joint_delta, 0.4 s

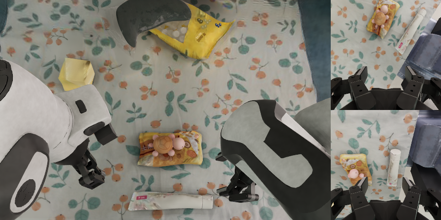R joints -11 -24 29 -169 61 138 13, 301 -113 148, 1 44 -90, -100 3 0, 62. L joints -27 -42 14 -169 3 135 -1, 310 146 232, 8 -15 -98, -88 -47 0, 68. Camera 101 8 870, 43 0 -90, 0 -100 0

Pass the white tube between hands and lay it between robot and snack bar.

R498493500499498496503499 L500500500500500500500499
